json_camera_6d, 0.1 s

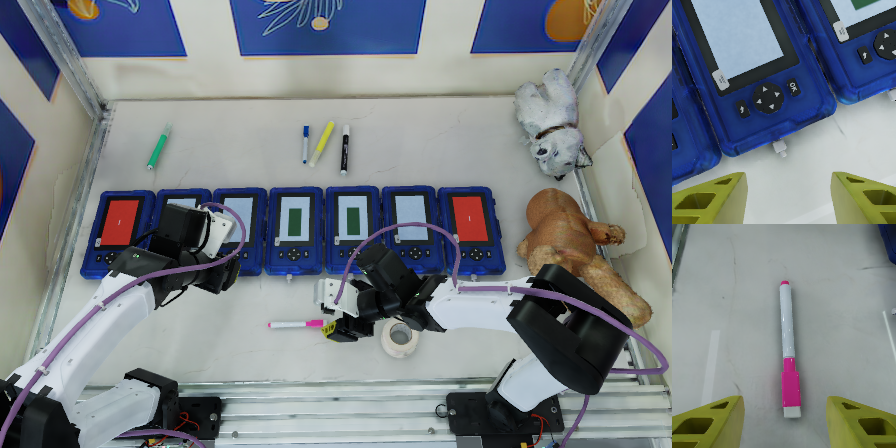R -17 178 957, -76 31 56, 0 -87 49, 41. L -219 76 948, 19 4 98, 92 33 -20, 41. Camera 970, -1 -50 -87
{"right": {"position": [-0.017, 0.178, 0.957], "rotation": [-0.646, -0.379, -0.663, 0.005, -0.870, 0.492], "gripper": 0.041}, "left": {"position": [-0.219, 0.076, 0.948], "rotation": [0.328, -0.944, -0.028, 0.925, 0.327, -0.195], "gripper": 0.041}}

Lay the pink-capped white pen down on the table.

{"right": {"position": [-0.017, 0.179, 0.958], "rotation": [-0.651, -0.379, -0.658, 0.004, -0.868, 0.497], "gripper": 0.040}, "left": {"position": [-0.219, 0.076, 0.948], "rotation": [0.328, -0.944, -0.028, 0.925, 0.327, -0.195], "gripper": 0.042}}
